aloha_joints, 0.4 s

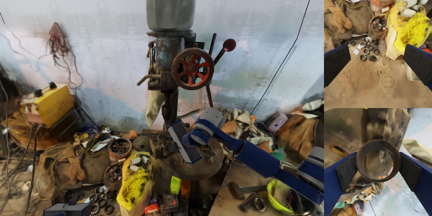R joints -27 88 32 -81 20 83 -63, 657 -61 103, 70 13 -70, 57 48 66, 60. L joints -76 -89 104 -102 18 44 -21, 561 389 -187, 73 1 -69, 1 -100 -1, 86. Torso joints 323. Base. Camera 110 0 583, 88 0 -47, 0 -100 0
[-1.332, -1.550, 1.812, -1.775, 0.310, 0.763, -0.369, 1.00, -0.470, 1.537, 0.560, -1.407, 0.352, 1.441, -1.107, 0.70, 0.323, 0.000, 0.000, 0.000]

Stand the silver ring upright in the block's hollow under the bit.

[-1.332, -1.550, 1.812, -1.775, 0.310, 0.763, -0.369, 1.00, -0.406, 1.564, 0.479, -1.348, 0.365, 1.421, -1.324, 0.21, 0.323, 0.000, 0.000, 0.000]
